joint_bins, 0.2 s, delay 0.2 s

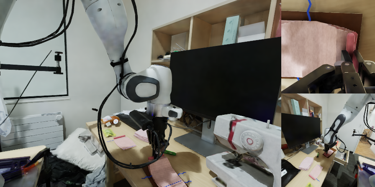R joints -10 25 1 -130 1 156 -2, 525 -89 55, 0 1 -100, 12 99 1, 8. Camera 206 -477 374, 52 84 -15, 85 -52 3

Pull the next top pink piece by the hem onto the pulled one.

135 126 131 125 126 130 134 0
